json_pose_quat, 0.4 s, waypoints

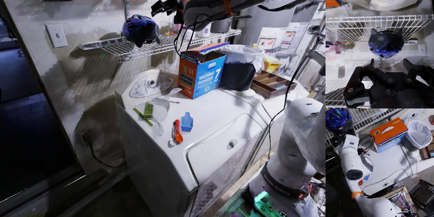R 715 24 490, 90 3 -44, -4 100 0, 88. Camera -3 529 558, 65 -49 -58, -59 -81 1
{"arm": {"position": [0.715, 0.024, 0.490], "rotation": [0.531, -0.016, 0.847, 0.008], "gripper": 0.088}}

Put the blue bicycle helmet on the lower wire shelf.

{"arm": {"position": [0.698, 0.029, 0.493], "rotation": [0.540, -0.025, 0.841, 0.013], "gripper": 0.087}}
